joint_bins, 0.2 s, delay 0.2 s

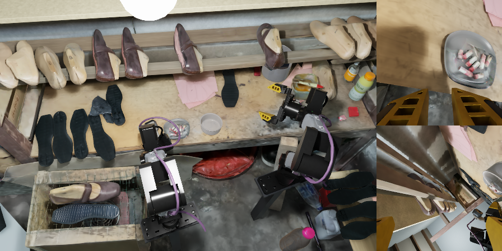R joints -42 62 23 -4 -73 89, 264 -257 176, 80 57 -19, -50 45 -74, 92. L joints -4 78 24 5 16 -15, 305 163 49, 61 -32 -73, -4 -93 37, 20. Camera -264 261 1104, 49 -18 -86, -35 -94 0

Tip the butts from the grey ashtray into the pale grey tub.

128 128 128 128 128 128 255 128 129 129 127 129 129 56
